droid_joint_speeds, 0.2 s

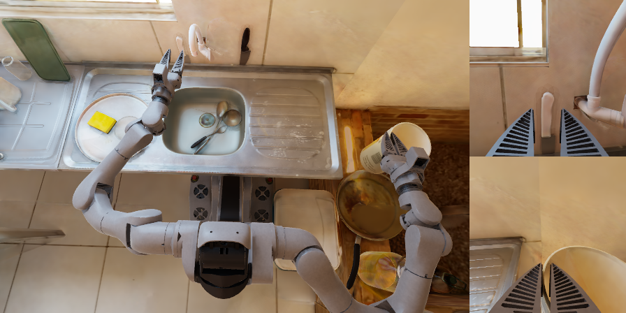R joints -152 -37 97 -134 90 -50 3, 386 -574 554, 91 -11 -39, -13 -99 -1, 12. L joints 61 63 21 -124 -74 21 37, 725 243 555, 99 -10 -9, -10 -99 0, 44. Camera -16 -23 1402, 34 1 -94, 4 -100 0

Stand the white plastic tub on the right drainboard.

[-0.07, -0.62, 0.18, 0.19, 0.28, -0.10, -0.08, 1.00, 0.00, 0.00, 0.00, 0.00, 0.00, 0.00, 0.00, 0.63]
